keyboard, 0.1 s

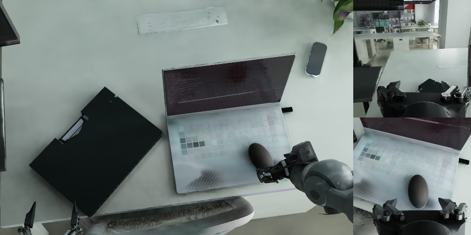R 257 1153 337, -20 90 40, 89 0 45, 89. L -277 998 194, -2 25 97, 100 2 2, 89. Camera 1247, 0 93 38, 100 0 0

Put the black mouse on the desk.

-
